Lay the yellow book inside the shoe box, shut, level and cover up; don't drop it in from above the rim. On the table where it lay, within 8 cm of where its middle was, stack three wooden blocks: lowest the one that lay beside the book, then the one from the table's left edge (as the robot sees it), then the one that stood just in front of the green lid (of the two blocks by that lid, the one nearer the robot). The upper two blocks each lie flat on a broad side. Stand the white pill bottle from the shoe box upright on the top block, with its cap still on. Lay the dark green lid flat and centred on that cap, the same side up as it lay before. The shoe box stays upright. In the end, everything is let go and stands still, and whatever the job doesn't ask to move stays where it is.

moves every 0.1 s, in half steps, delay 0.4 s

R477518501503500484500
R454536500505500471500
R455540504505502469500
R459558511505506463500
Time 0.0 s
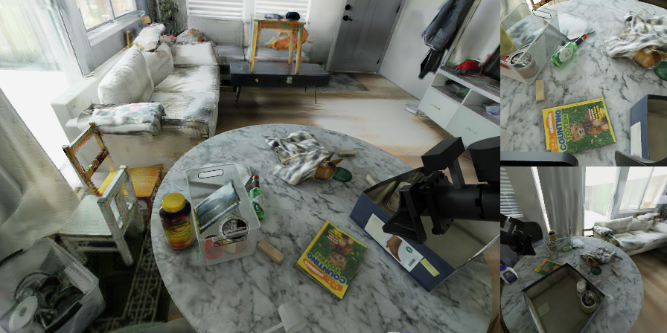C539 R578598327454565560580501560074

R458558514507508458500
R466546511507508464500
R465552509508508460500
R461554511510510455500
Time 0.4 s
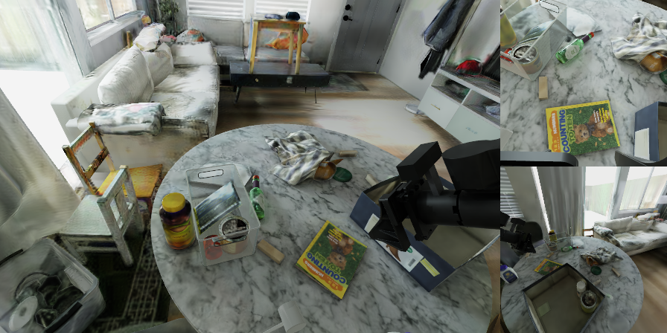C539 R570601326458568560577491563074

R463546510509508463500
R463556508508508461500
R459554509511508456500
R461544511510508465500
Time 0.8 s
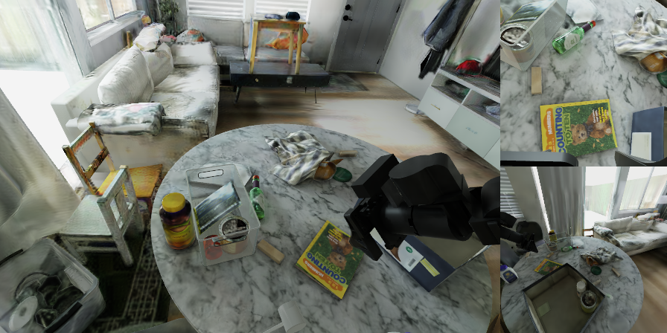C539 R562607326471572563574475563074

R462552506510506465500
R466548507510508465500
R463544508512506467500
R474540504508504474500
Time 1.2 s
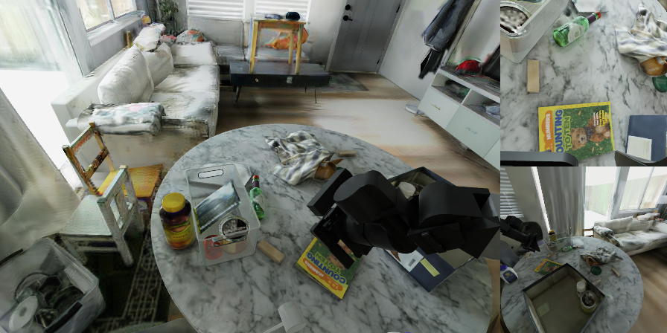C539 R554614327485574566567458562074

R482536504507504477500
R485530505506506479500
R480532502506504481500
R481536500505504482500
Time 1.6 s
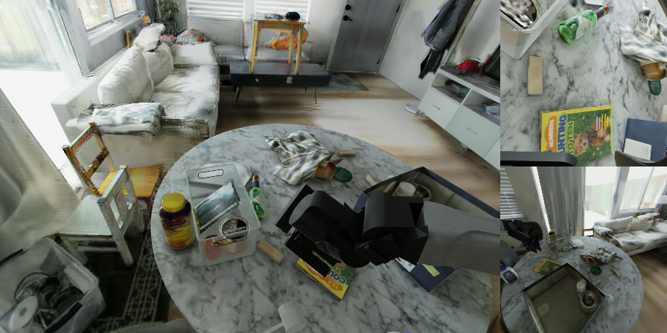C539 R547620327498573568559446560074

R487536498503502482500
R487534500503502484500
R487532500503502484500
R487534498503502482500
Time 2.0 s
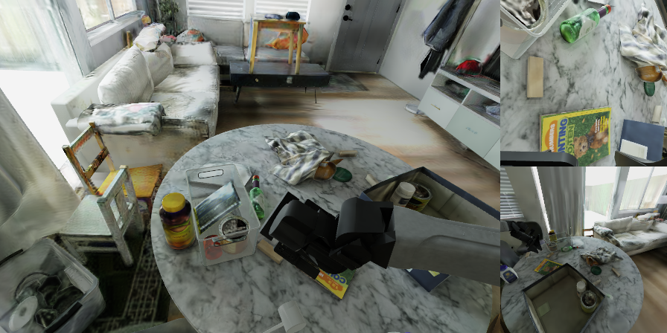C539 R543622328504571570555440558074

R489534497503502484500
R495530497503502489500
R499526498501502491500
R501522497501502491500
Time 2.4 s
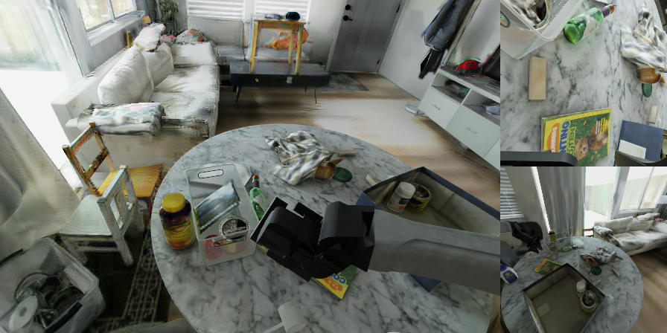C539 R541623328508570571552436557074

R501524497499502492500
R501526497499502492500
R501524497500502494500
R501516497
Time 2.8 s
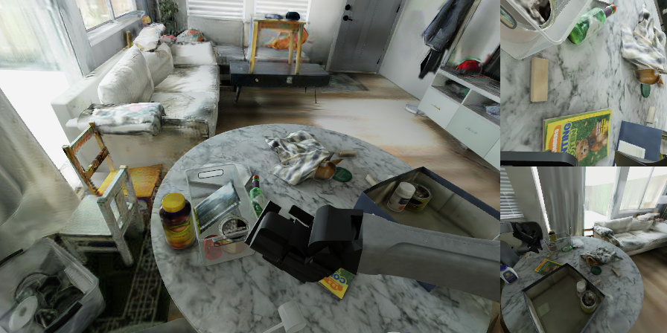C539 R540624328510569572550434556074

R501506497
R504502499
R504504499
R502504499
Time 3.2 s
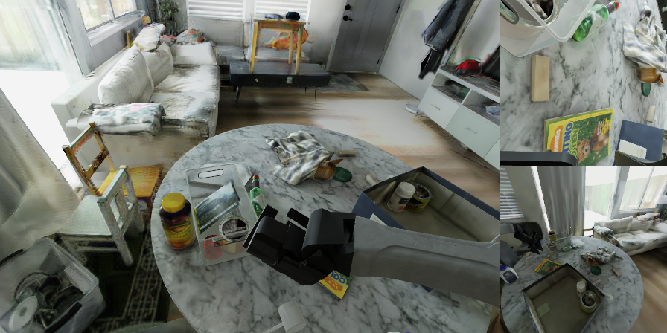C539 R540627328512568572549433556074

R502504499
R502504499
R502504499
R502504499
R502504499
R502504499
R502504499
R502514506500498500500
R500526513501494502500
R501536515500494500500
R504530513499494498500
R502522514497494499500
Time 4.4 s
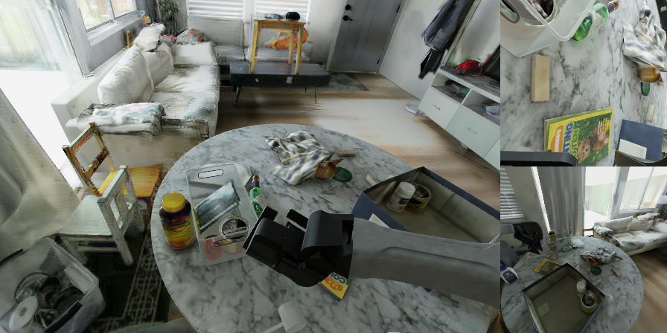C539 R540627328512568572549432555074

R504514513
R504514513
R502514512
R502514512
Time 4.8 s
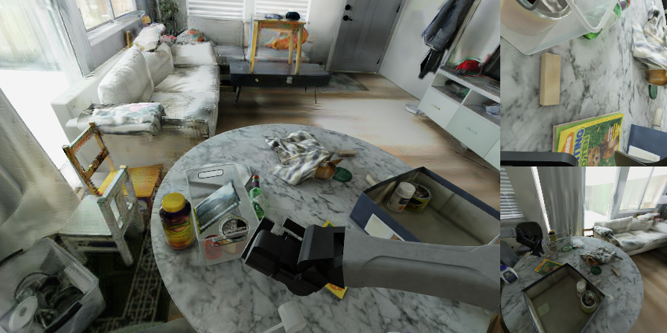C539 R539635328511568573547432556074

R501512510
R504514511
R502518512
R504520511
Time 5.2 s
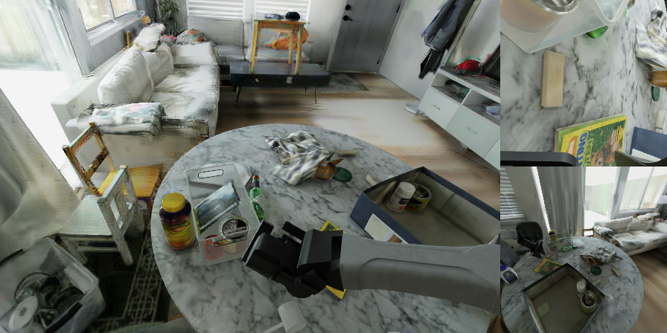C539 R539638329511567573546432556074

R503518510
R502512508
R501508508
R501506508
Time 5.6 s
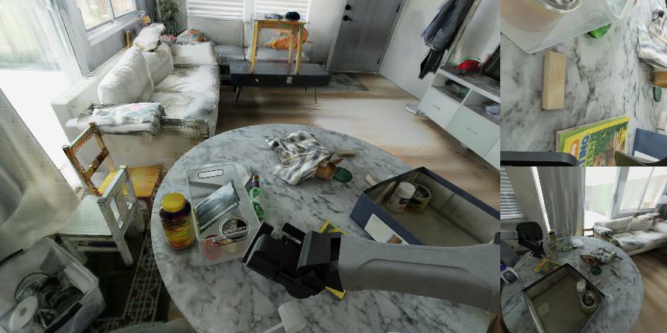C539 R540640330510567573547432556074

R501504508
R501504508
R501504508
R500504506
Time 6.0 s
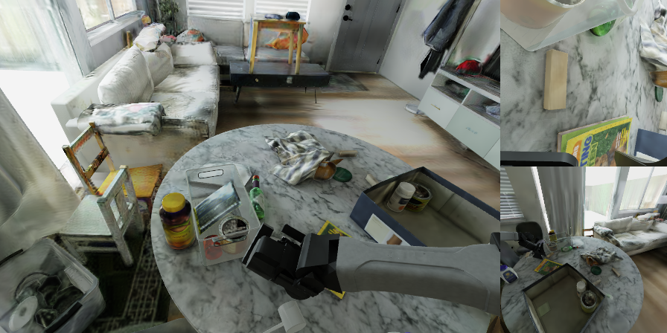C539 R540641330511567573546432556074

hold
hold
hold
hold
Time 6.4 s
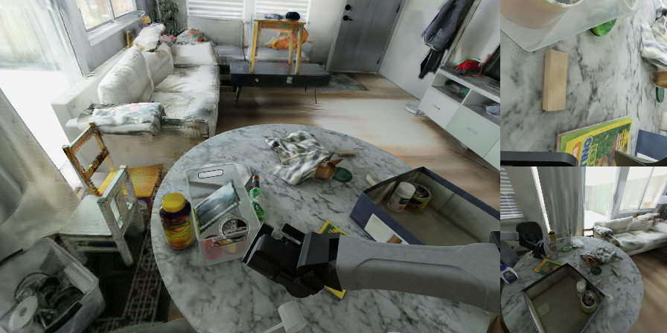C539 R540642331510568573546432557074

hold
R507498508
R512498517
R520496523
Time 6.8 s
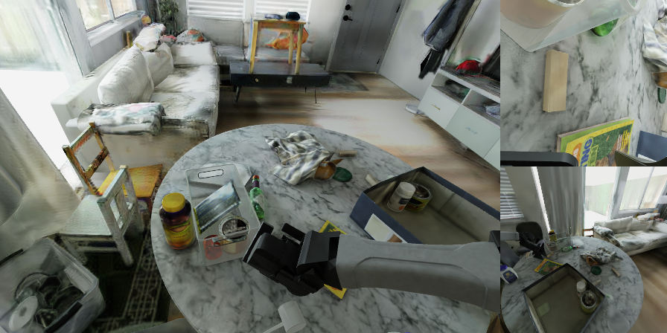C539 R540642331510569572546433558074

R524490528
R516484518
R507478508
R512464498508510512500
R519450494513522521500
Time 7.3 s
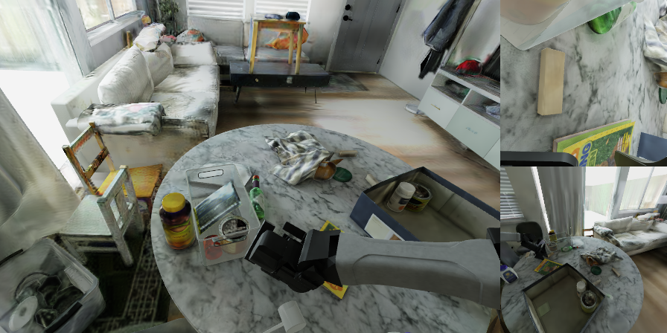C539 R542644334511569572546433558074

R525440487516536522500
R527432487518546522500
R514424491520554523500
R497424497524556528500
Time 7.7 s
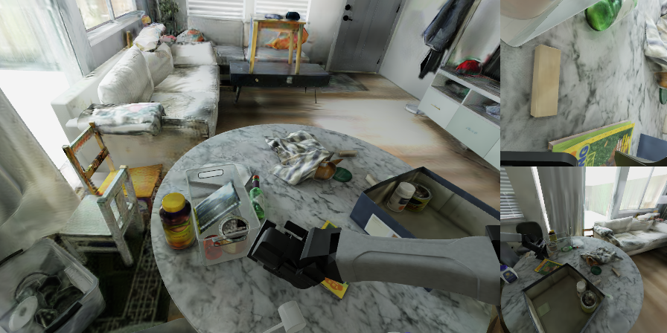C539 R543645335511569571547433558074

R497446497524558528500
R505468490524556528500
R511474488526552536500
R515472489530548541500
